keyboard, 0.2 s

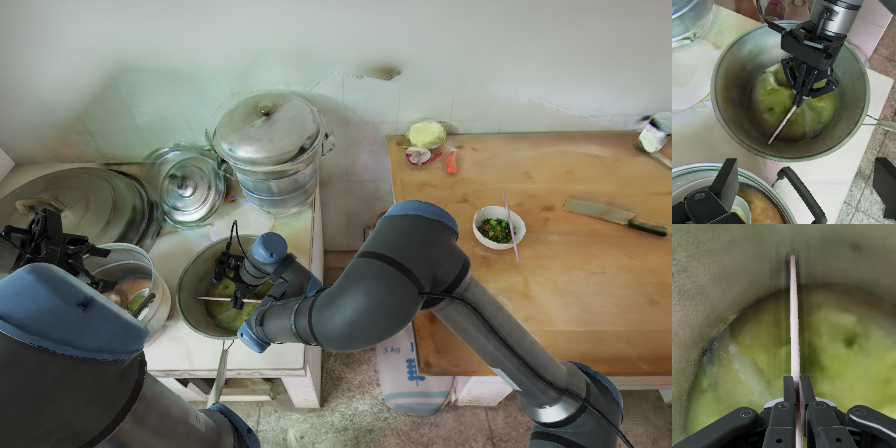R -323 957 515, -50 87 4, 8 0 100, 5. L -504 665 432, 53 79 30, 49 0 -87, 88. Camera 1011, -2 77 63, 100 3 0

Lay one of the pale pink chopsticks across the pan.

R> z14 L> x1
